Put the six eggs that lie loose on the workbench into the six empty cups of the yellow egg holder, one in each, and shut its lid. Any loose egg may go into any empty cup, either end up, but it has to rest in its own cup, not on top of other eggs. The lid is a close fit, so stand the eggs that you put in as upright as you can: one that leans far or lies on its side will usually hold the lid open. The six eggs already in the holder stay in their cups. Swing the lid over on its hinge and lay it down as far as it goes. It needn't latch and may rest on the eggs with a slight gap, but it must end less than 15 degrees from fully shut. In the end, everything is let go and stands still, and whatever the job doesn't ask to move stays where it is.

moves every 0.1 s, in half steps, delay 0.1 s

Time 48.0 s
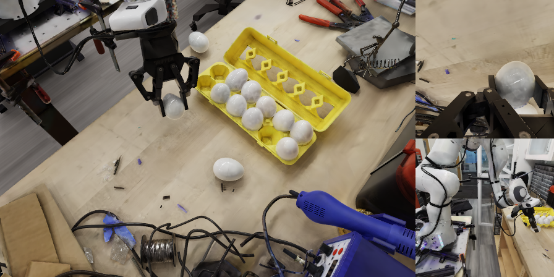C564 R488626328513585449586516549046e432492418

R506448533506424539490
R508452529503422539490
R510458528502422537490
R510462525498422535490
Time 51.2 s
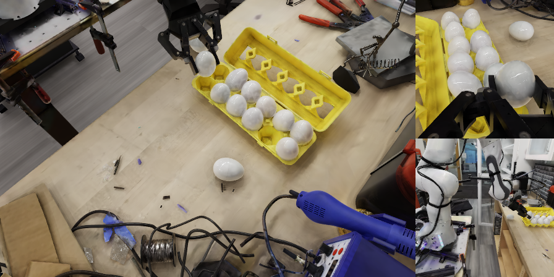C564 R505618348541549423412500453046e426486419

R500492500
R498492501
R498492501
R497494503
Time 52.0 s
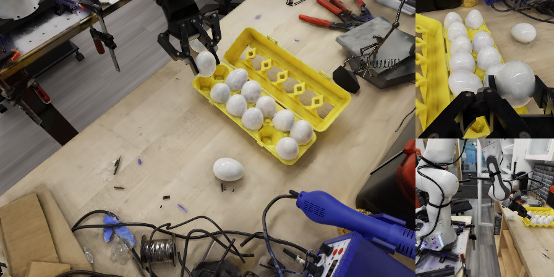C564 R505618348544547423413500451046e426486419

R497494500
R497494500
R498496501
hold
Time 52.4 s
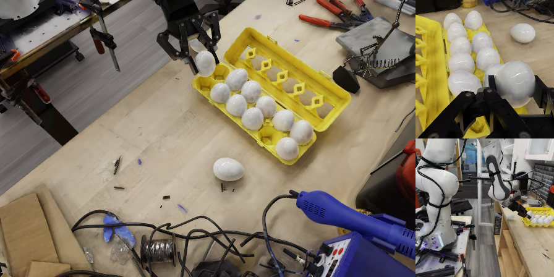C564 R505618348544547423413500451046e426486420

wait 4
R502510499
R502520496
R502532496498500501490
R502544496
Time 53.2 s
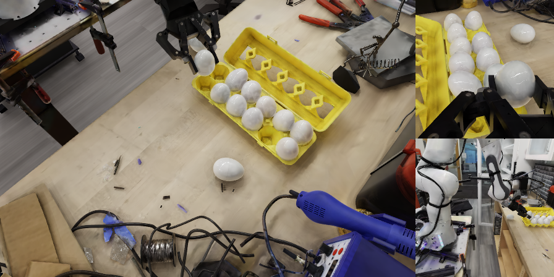C564 R504618348544547423413500451046e426486420

R505550496
R507552497
R513548497
R515544496
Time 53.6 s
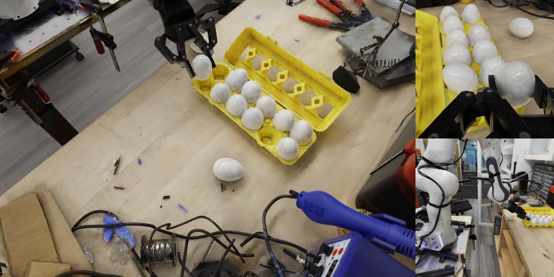C564 R503622348543547423413499451046e428488420

R516540495
R516536495
R515530493
R515526493
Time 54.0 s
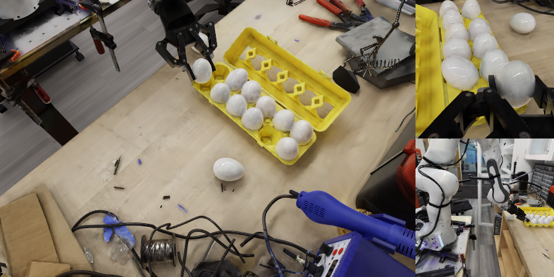C564 R503624348543547423413499451046e430490421

R515524493
R513522494
R513520494500502500514
R511518494500502500507
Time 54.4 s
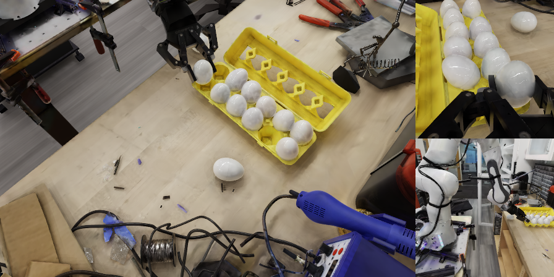C564 R504625348544546423413500451046e431491421

R508514494500502500507
R503508497
R498494504
R495478509
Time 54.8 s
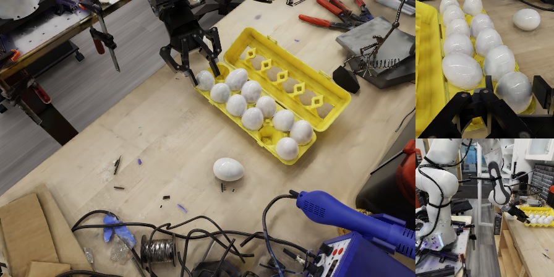C564 R505628347543546423413499451052e433493421

R488460523
R482444535
R471428569501498502523
R459418599501496504523
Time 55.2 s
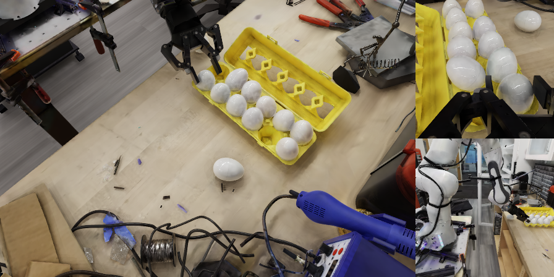C564 R506625350544546423413501451055e430490421

R447422638502492506520
R438430665506488508511
R435454665508486509500
R435472652508484509500
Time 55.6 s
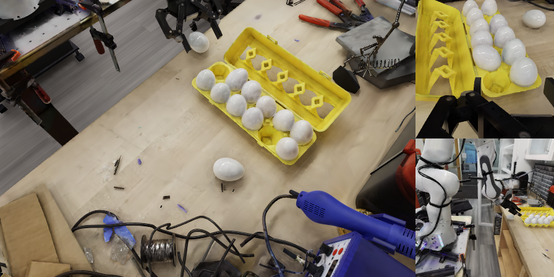C564 R504618368547548426415502448076e422483424

R444498615505486509500
R455518585503490507500
R466524548501494507500
R476524522
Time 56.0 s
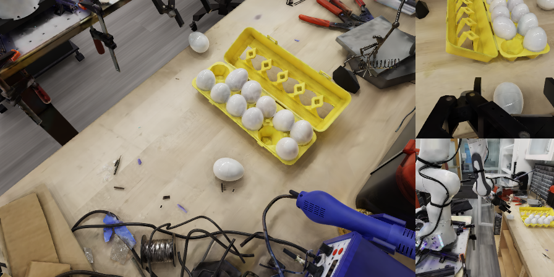C564 R499619386551552431419501441075e416480427

R481516508
R484510503
R488504504
R491500505
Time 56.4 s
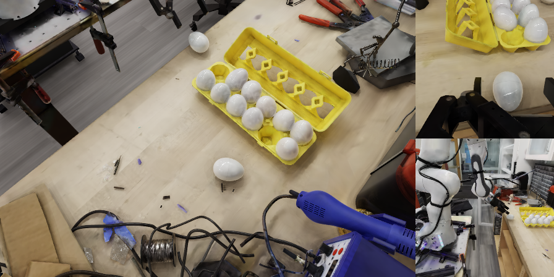C564 R497622387550553432419500441075e417481428

R492498506
R492498506
R492498506
R493498503
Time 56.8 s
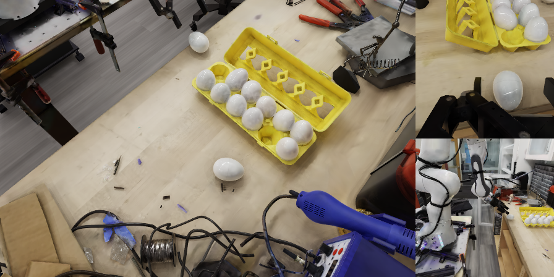C564 R497622388550553432420500441075e417481428

R490498500
R492498496
R493498495
R496496495
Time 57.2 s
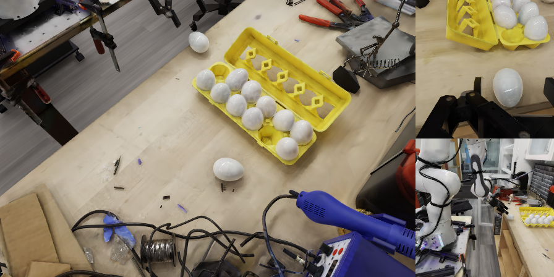C564 R497622388550553431419500441075e417481428

R499496498
R500496500
R498496501
R498496501
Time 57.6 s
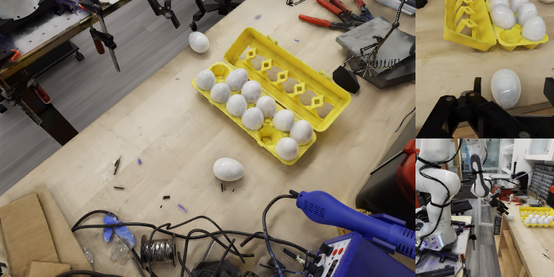C564 R496622388550553431419499441075e417481428

hold
hold
hold
hold
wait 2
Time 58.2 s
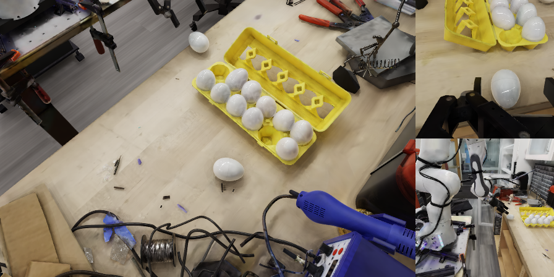C564 R496622388550553431419500441075e417480428

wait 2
R505510496
R507518492
R513534484
R518550478
R523558474
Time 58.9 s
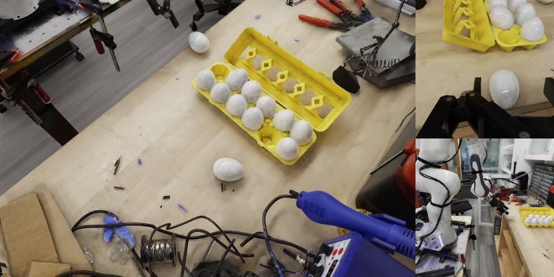C564 R496622387550553431419500441075e417481428

R530564473
R530560476
R531556481
R527552486
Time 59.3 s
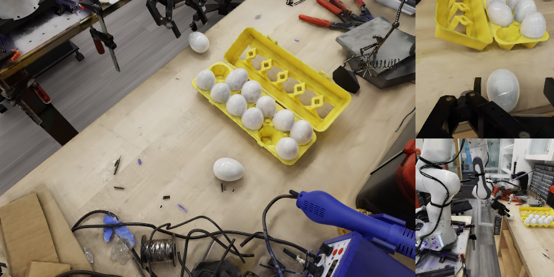C564 R497627384550552430419499442075e422484429

R527548489
R524544491
R522540492
R519536495
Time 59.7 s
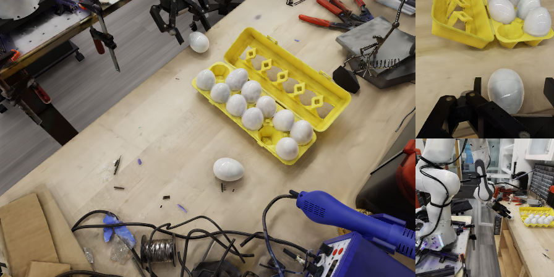C564 R499630382549551430419499442075e426487430

R517534496
R516530497
R514528499
R514528499504496502460
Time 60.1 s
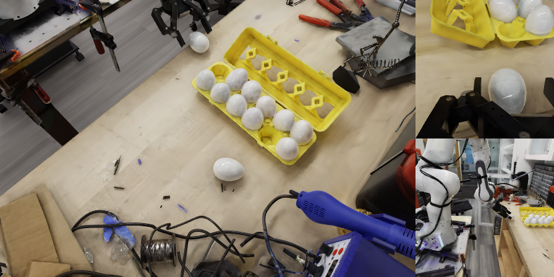C564 R499631381549551430419499442075e427488430

R514528499504496502460
R512524498503498500460
R507518499503500500460
R505512503502500499460
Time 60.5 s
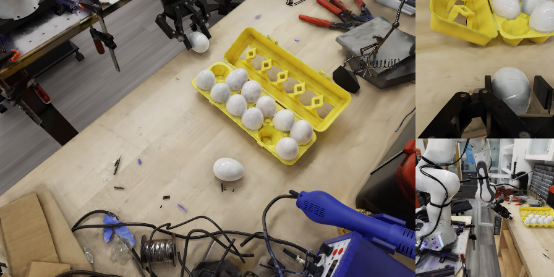C564 R501634381550553431419500441050e428490430

R501506504500500500460
R497492505501498502460
R493480508501498502460
R495460504501500502490
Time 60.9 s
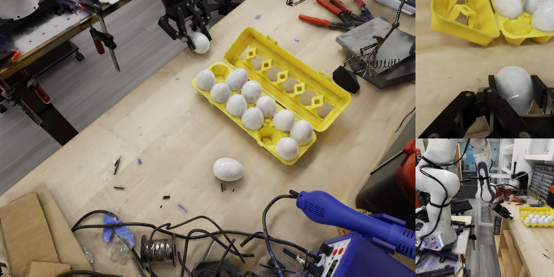C564 R502634381550552431419500441046e429490429

R496440498503502500490
R505416478513512494490
R509398457522522490490
R514396432537538483490
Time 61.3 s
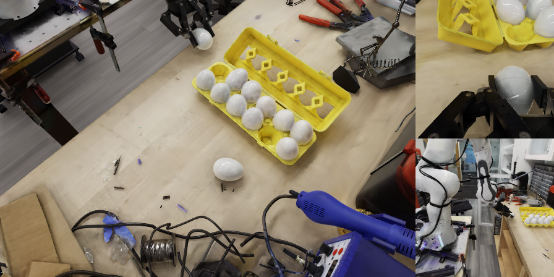C564 R504630380550554432418505443046e427488427

R520400420548548480490
R527416416555552476490
R532432418558554474490
R534448424557554472490
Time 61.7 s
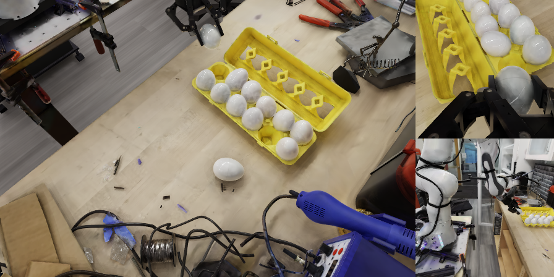C564 R508618368541565436409526468046e420482418

R535458428557554472490
R536468433554550472490
R537474434553548473490
R537484437548546477490
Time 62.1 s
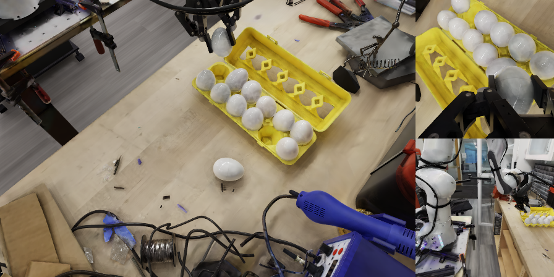C564 R514612356535577447411545506046e418481410

R536492443546542478490
R535496448545540479490
R535498451543538480490
R535500448545538479490
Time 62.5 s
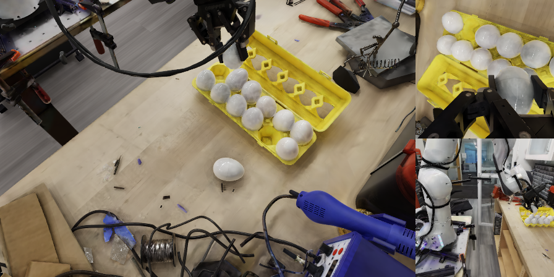C564 R519610346534584459423550540046e419483402

R537500447545540476490
R539502443550542475490
R539504440551544474490
R542510438555546473490
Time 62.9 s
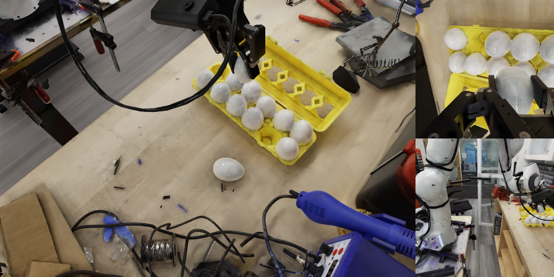C564 R525609336538588472443546568046e418486390

R544514436558548474490
R545522441558548474490
R549528445560546475490
R548534454554542477490
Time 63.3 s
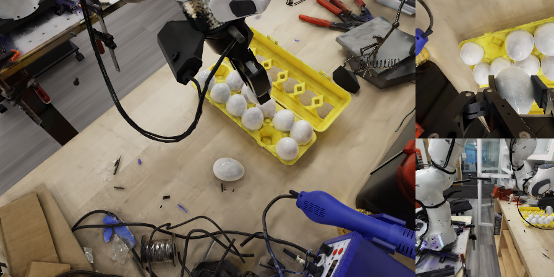C564 R530609324547587485473531591046e414493375

R548536464551536480490
R542540476543528483490
R537542488537524485490
R530544502528514490490
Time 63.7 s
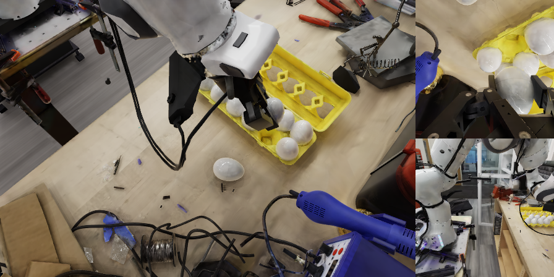C564 R535612314555583493496511599046e412502363

R523542512522508495490
R518532522514502499490
R514520527510500500490
R509512531507498502490
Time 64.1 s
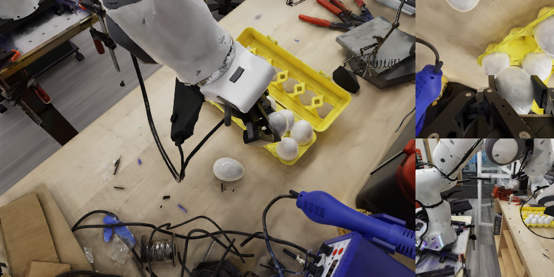C564 R537617311559581496503503600046e412509358

R507508531505496503490
R504508530505496503490
R501510530504496505490
R500512528504496505490
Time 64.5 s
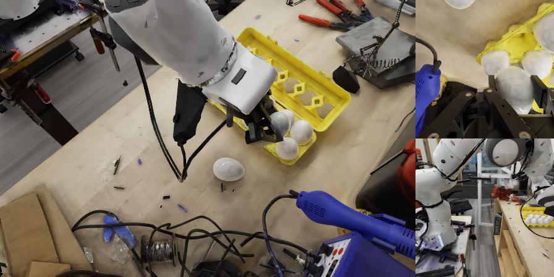C564 R538617312559581497504501600046e412509358

R499510521501496504490
R496508514
R493506503
R490504498
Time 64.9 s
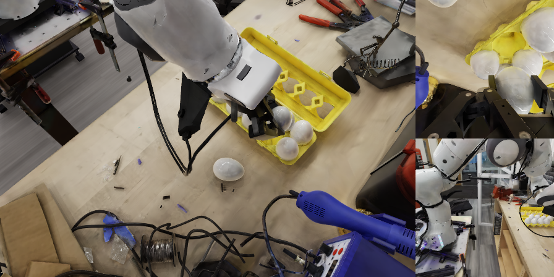C564 R539617315559581499503499600046e413509358

R491502495
R493498498
R496496501
R497494503
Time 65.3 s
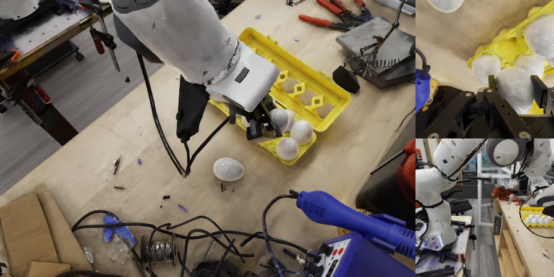C564 R538618314558582499502500600046e413509358

R498494501
R497494500
R497496500
hold
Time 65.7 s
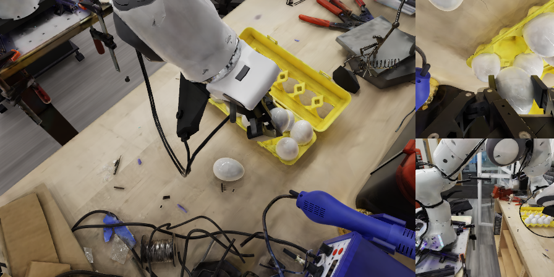C564 R538618315558582499502500600046e413509359

hold
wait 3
R503510503
R504520505
R504530505
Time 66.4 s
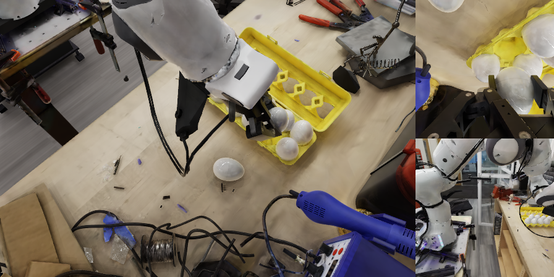C564 R538618315557582499502500600046e413508359

R507536502
R510536500
R513536497
R513532494
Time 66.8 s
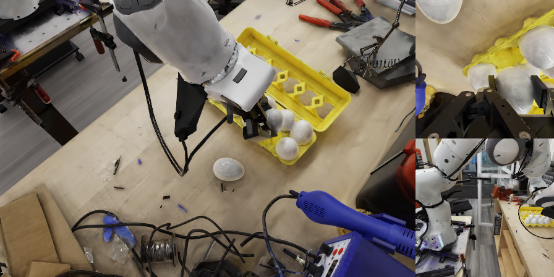C564 R536622316556583500501500600046e414509359

R517528492499502493490
R518522491499500493490
R518516491498500494490
R518512491498500494490
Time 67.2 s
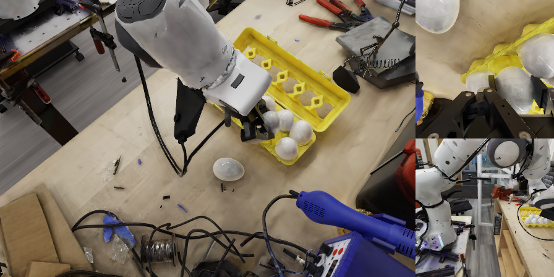C564 R536624317556583500502499600046e414511358

R518510491498500494490
R518510491498500494514
R518510491498500494507
R518510491498500494507
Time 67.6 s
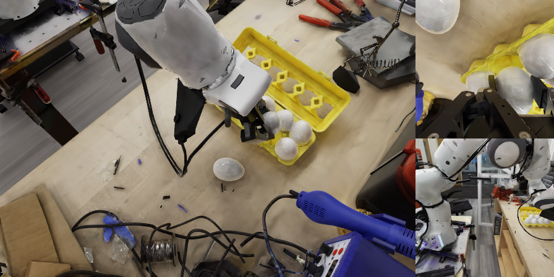C564 R536625316556583499502500600048e415511358

R516506495
R510492497
R502476499
R490454498
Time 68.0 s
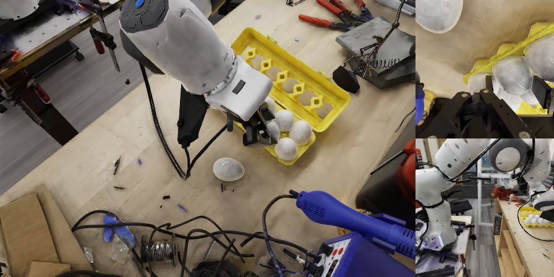C564 R538626315558582498502500600052e415513357

R476438496
R446418484500502500523
R418406478501504502523
R376418464503506500521
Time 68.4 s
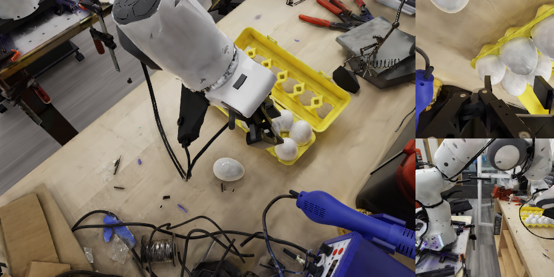C564 R539618312561579497504501600059e412511356

R343436455503510500512
R337480454504512499500
R348518458503512497500
R391546480502510499500
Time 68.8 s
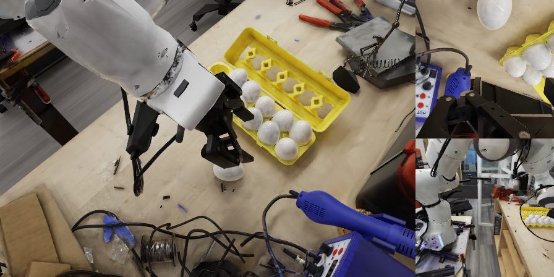C564 R518611299563577493510501599076e397505353

R432562496502506499500
R470554511
R491544515
R494524512
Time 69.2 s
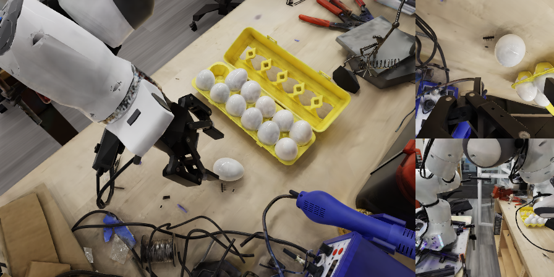C564 R511620297563577492513500599076e391508349

R493510508
R494500505
R494496505
R494494505
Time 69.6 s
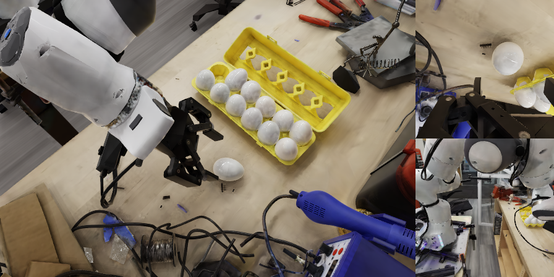C564 R511622297564577492513500599076e391510348

R494496505
R494496505
R494496505
R494496505
R494496505
R494496505
R495498504
R494500502
R496502501
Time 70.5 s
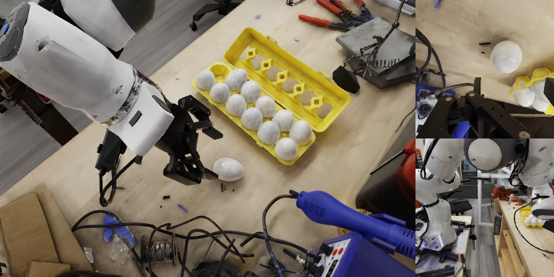C564 R510621298563577492513501599076e391509349

R497502500
R497502497
hold
hold
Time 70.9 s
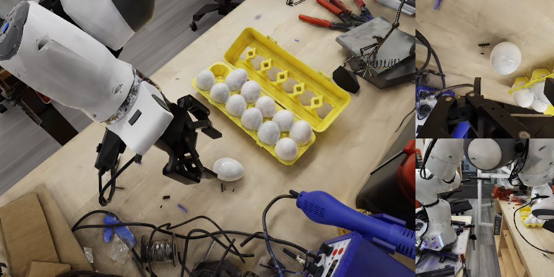C564 R510621298563577492512501599076e391508349

hold
hold
hold
R506508498
R509518498502502499500
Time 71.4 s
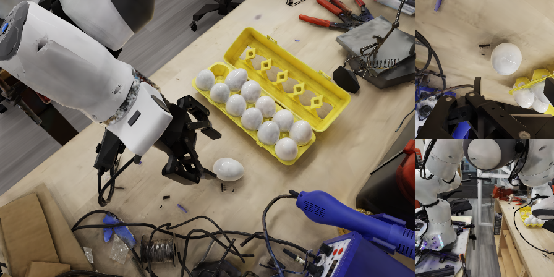C564 R510621298563577492513500599076e391508349

R517534496
R526550497500504497500
R533556494
R538558493
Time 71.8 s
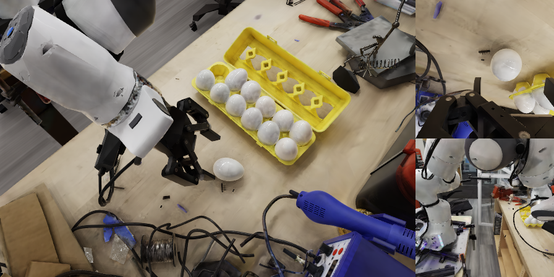C564 R509624298562578491514500599076e392510349

R538552490
R534546488
R531540488
R528536487
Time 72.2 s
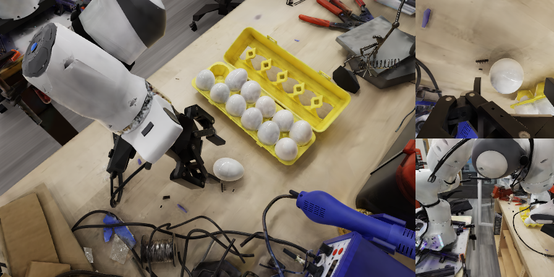C564 R512630299562578491515500599076e396514347

R527532489
R525530490
R522526490
R521524491
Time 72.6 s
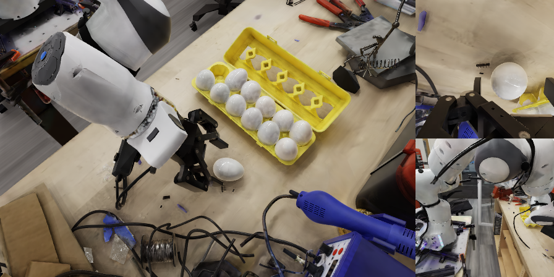C564 R514632298562578491515499599076e397516346

R518522493
R518520493
R516520495497498497460
R515520493497498497460
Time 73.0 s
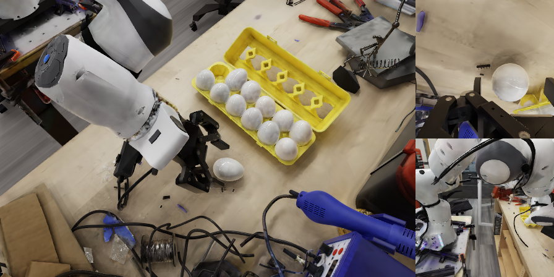C564 R514633298563578491515499599075e397517346

R515520493497498497460
R513518494499498498460
R510514497497498500460
R506508498497498500460
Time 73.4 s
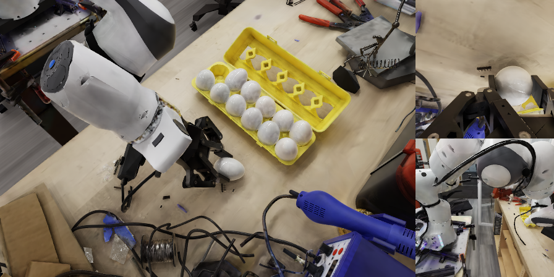C564 R516634297563577491516499599045e398519346

R498494501498498501460
R493482503500498500460
R488460510501498502490
R485440517503498503490
R482418538513504516490
